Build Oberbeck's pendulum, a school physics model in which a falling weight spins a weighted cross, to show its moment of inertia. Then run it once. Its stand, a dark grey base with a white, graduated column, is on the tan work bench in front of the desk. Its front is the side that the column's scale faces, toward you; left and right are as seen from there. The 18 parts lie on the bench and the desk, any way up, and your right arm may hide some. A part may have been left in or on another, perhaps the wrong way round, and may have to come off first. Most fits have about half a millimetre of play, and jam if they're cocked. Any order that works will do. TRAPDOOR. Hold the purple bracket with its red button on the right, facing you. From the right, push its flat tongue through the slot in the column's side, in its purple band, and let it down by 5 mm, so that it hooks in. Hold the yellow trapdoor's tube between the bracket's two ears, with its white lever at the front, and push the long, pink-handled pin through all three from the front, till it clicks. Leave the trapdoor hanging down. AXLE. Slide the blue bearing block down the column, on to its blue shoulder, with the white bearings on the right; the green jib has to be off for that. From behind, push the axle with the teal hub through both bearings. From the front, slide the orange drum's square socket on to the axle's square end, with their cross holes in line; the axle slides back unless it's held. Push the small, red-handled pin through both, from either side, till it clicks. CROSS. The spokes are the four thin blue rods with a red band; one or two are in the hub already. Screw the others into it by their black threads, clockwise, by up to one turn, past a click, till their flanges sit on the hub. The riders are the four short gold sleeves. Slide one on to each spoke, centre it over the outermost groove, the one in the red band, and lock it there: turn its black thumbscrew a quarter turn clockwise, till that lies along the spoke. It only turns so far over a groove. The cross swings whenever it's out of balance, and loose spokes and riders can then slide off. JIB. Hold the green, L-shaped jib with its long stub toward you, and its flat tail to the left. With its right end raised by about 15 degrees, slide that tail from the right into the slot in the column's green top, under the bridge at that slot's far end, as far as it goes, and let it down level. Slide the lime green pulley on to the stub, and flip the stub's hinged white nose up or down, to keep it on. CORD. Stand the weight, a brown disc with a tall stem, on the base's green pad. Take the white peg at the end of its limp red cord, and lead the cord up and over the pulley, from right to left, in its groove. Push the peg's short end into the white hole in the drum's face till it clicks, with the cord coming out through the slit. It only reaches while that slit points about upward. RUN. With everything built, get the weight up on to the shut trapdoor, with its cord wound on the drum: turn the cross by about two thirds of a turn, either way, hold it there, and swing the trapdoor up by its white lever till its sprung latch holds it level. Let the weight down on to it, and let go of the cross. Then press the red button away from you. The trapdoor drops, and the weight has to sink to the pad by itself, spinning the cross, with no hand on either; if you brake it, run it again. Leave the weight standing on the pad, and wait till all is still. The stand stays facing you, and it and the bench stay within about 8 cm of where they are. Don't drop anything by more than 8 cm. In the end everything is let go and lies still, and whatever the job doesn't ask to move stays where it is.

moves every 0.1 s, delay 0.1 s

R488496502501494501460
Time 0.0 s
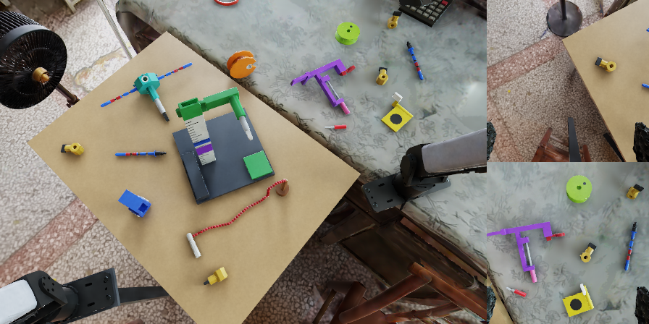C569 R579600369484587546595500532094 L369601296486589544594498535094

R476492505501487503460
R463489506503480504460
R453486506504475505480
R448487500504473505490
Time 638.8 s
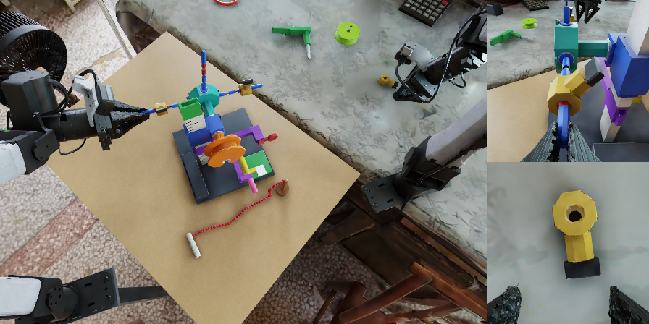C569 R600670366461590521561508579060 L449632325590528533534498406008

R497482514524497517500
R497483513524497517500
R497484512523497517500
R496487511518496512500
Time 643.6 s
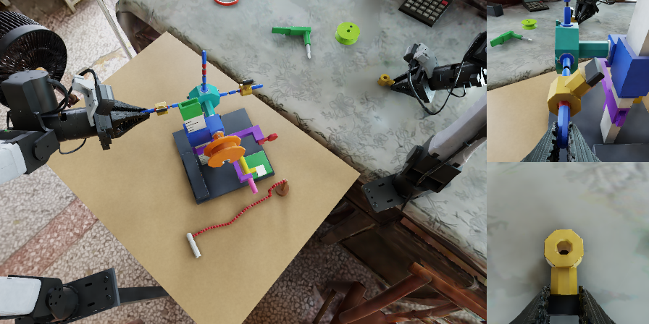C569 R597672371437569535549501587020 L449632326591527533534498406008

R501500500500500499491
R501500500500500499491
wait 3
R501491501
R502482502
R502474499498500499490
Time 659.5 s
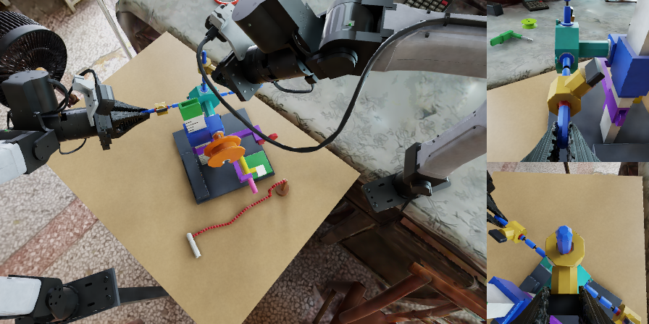C569 R484611334432564534553512584020 L449632326591527532534498406008

hold
hold
hold
hold
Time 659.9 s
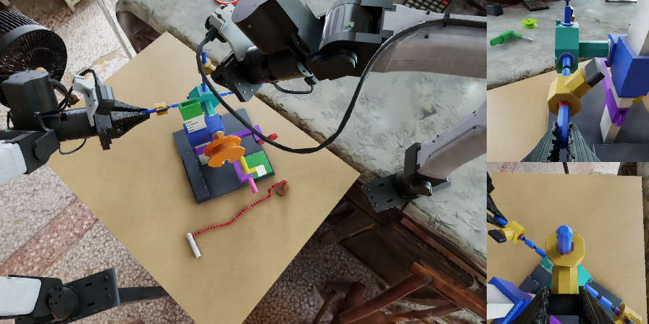C569 R484611334432564535554512583020 L449632326591527532534498406008

hold
hold
R497495503504501505509
R495491504507502511500
R493486505509503515500
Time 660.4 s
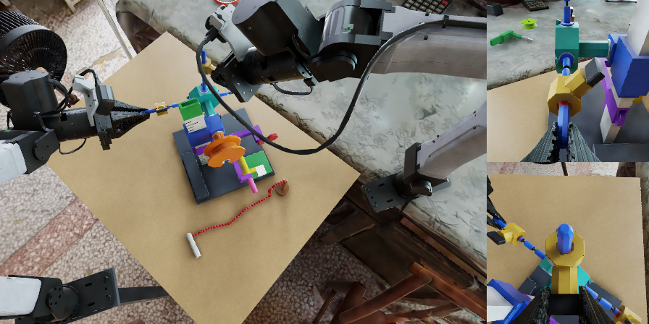C569 R484611334430561537554512583021 L449632326591527532534498406008

R492480507511503518500
R493479507512503519500
R495480506513503520500
R495480505514503521500
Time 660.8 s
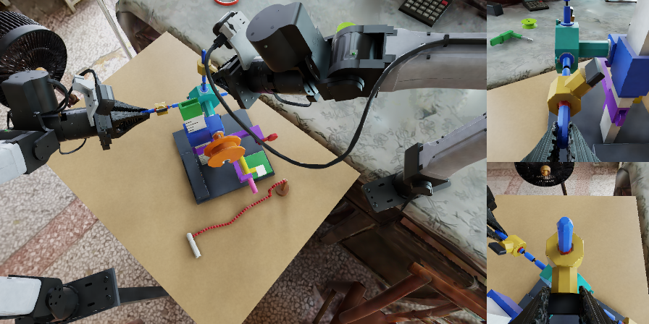C569 R484611334425550542555513583021 L449632326591527532534498406008

R496479505514503521500
R495482506515503520500
R495486506515503519500
R496486505515504520500
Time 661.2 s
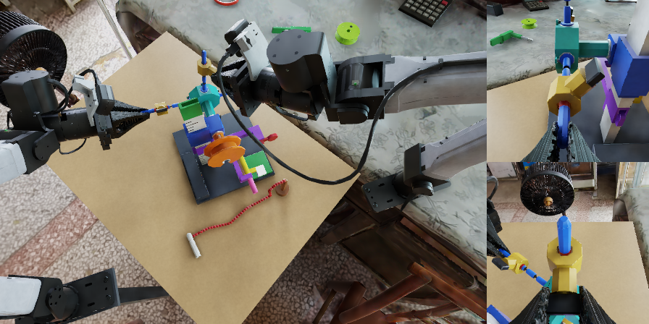C569 R484611334419532549555514583021 L449632326591527532534498406008

R497485504515503520500
R498488503514503518500
R499490502514503517500
R498492502513503516500
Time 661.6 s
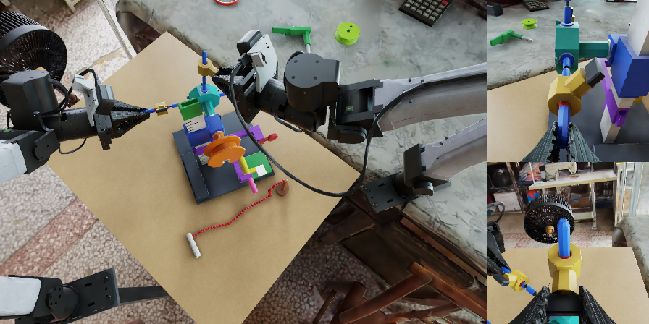C569 R484610334416510553554514583021 L449632326591527532534498406008

R499495502513503516500
R498498502513503515500
R498501502513503514500
R498501502510502509500
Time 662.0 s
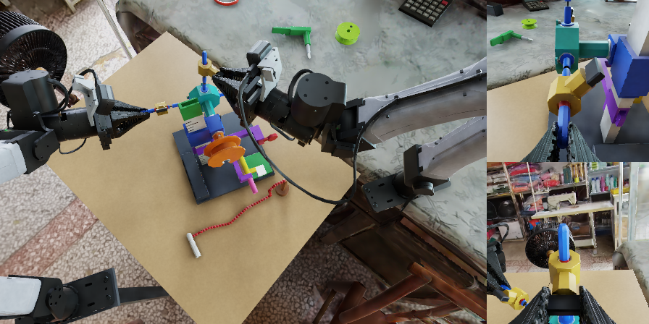C569 R484610334417491555554515583021 L449632326591527532534498406008

R498502501507501504500
R498503500505501500500
R498503501504501499500
R497503501504501499500
